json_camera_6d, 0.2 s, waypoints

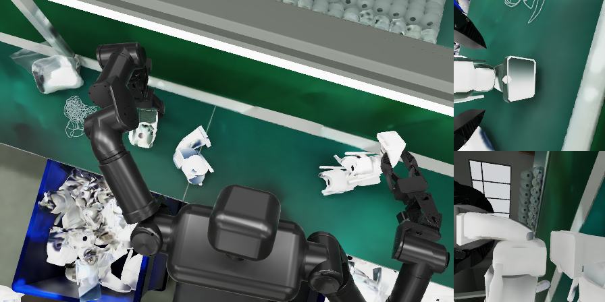R 514 11 1179, -15 -83 54, -98 18 -1, 46. L -297 -123 1403, -6 50 87, 100 8 2, 94. Camera 1422, 0 -24 -97
{"right": {"position": [0.514, 0.011, 1.179], "rotation": [0.091, 0.530, 0.843, -0.984, 0.178, -0.006], "gripper": 0.046}, "left": {"position": [-0.297, -0.123, 1.403], "rotation": [0.060, -0.863, 0.501, 0.996, 0.083, 0.023], "gripper": 0.094}}

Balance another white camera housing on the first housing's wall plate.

{"right": {"position": [0.518, 0.012, 1.178], "rotation": [0.082, 0.525, 0.847, -0.986, 0.167, -0.008], "gripper": 0.000}, "left": {"position": [-0.297, -0.123, 1.403], "rotation": [0.060, -0.863, 0.501, 0.996, 0.082, 0.022], "gripper": 0.094}}
